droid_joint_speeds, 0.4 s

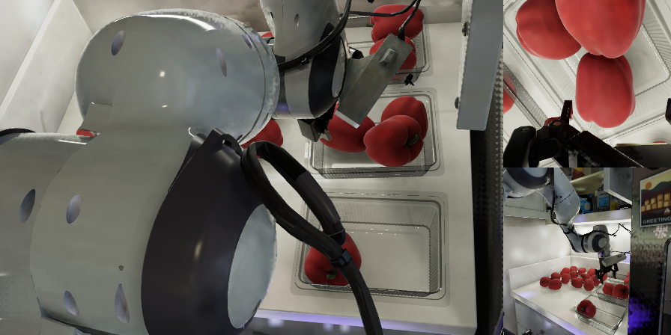R joints -19 9 1 -127 -7 149 -64, 574 -186 109, 19 -11 -98, -76 62 -22, 87. Camera -34 -200 848, 57 18 -80, 1 -98 -21

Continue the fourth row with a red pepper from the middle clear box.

[0.02, 0.00, -0.01, 0.00, 0.01, 0.00, 0.00, 0.00]
